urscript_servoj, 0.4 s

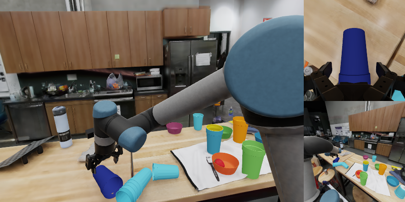R joints -141 -70 101 -139 -95 14, 435 496 116, 29 13 -95, 41 -91 0, 85. Camera -152 428 540, 93 -24 -27, -26 -96 -6
servoj([-2.4642, -1.2275, 1.7680, -2.4246, -1.6519, 0.2440])
rq_move(0)

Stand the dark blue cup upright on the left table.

servoj([-2.4613, -1.2176, 1.7696, -2.4367, -1.6524, 0.2403])
